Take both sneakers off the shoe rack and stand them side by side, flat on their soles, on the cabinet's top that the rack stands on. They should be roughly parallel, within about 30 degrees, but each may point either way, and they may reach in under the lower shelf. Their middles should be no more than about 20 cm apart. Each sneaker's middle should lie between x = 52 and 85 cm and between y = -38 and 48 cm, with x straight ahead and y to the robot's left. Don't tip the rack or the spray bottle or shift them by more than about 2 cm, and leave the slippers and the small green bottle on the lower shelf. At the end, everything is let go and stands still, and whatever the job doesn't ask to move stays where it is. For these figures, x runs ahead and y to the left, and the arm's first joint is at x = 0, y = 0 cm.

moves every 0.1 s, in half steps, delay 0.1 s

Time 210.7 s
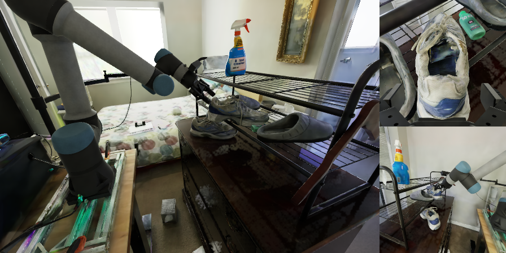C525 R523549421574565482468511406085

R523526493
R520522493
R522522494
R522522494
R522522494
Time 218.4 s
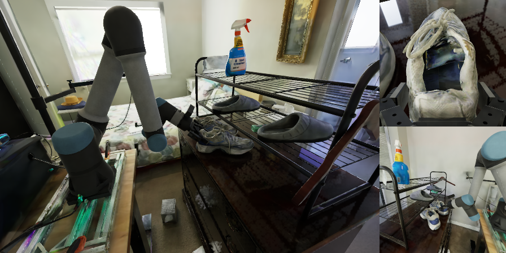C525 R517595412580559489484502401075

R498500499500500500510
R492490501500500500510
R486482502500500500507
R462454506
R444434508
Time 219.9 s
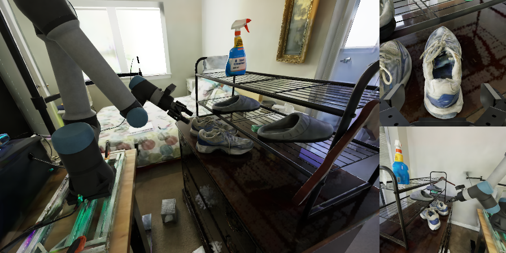C525 R497569415580559489484502401084

hold
hold
hold
hold
hold
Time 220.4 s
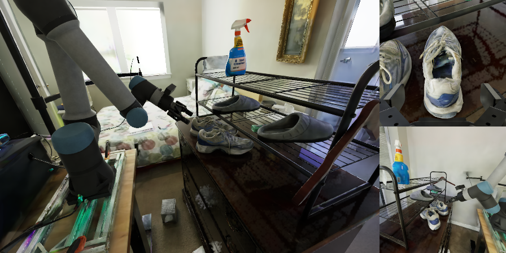C525 R497570415580559489484502401084

hold
hold
hold
hold
hold
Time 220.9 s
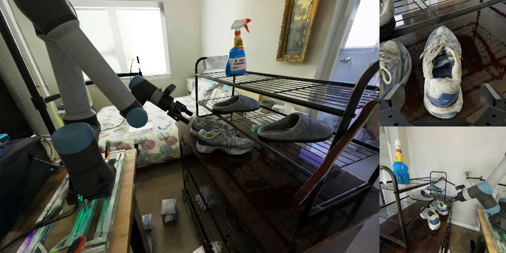C525 R497570415580559489484502401084

done
